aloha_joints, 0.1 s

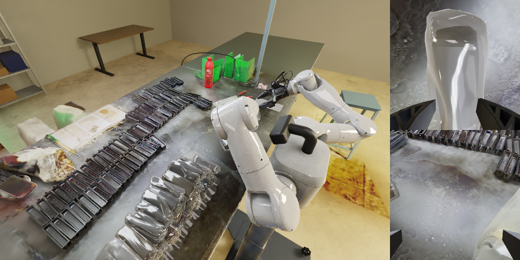R joints 6 50 21 -124 67 49 55, 254 -422 231, 76 28 -59, 36 -93 1, 89. L joints 129 100 -155 -99 0 -28 -43, 335 -169 110, 37 -15 -92, 67 72 15, 48. Camera 30 562 819, 44 -62 -65, -82 -57 0
[2.248, 1.739, -2.701, -1.732, -0.001, -0.497, -0.757, 0.53, 0.112, 0.871, 0.365, -2.169, 1.166, 0.862, 0.963, 0.99]

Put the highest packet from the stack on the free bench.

[2.361, 1.883, -2.798, -1.685, 0.050, -0.454, -0.698, 0.03, 0.112, 0.871, 0.365, -2.169, 1.166, 0.862, 0.963, 0.99]
